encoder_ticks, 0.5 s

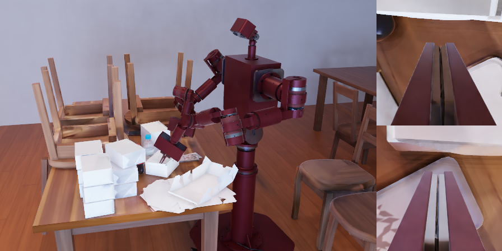R joints 142 -90 -130 -97 30 117 0, 364 -110 103, 30 10 -95, 76 -62 18, 0. L joints 1 78 24 -90 -73 38 41, 497 59 108, 27 -44 -86, -69 53 -49, 0. Camera 949 1677 903, -32 -88 -34, -94 34 0
3665,1025,564,945,2385,3381,2046,0,2054,2935,2322,1025,1223,2475,2517,0

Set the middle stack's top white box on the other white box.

3665,1025,564,945,2385,3381,2046,0,2173,2953,2142,993,1490,2726,2238,0
